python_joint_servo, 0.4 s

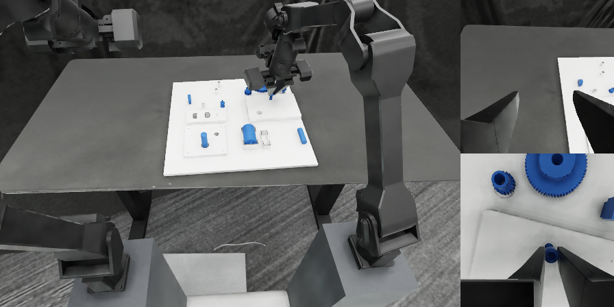R joints 12 126 101 -51 -2 -1, 469 -139 49, 23 9 -97, 23 -97 -4, 9. L joints -1 71 73 -43 0 0, 357 245 276, 75 -1 -66, -1 -100 1, 49. Camera -171 32 533, 65 -4 -76, -8 -100 -1
right.servo_j([0.215, 2.201, 1.770, -0.891, -0.041, -0.012])
right.gripper.move(0.009)
left.servo_j([-0.010, 1.242, 1.271, -0.752, 0.007, -0.002])
left.gripper.move(0.049)

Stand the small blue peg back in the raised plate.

right.servo_j([0.216, 2.230, 1.791, -0.902, -0.040, -0.011])
right.gripper.move(0.002)
left.gripper.move(0.050)
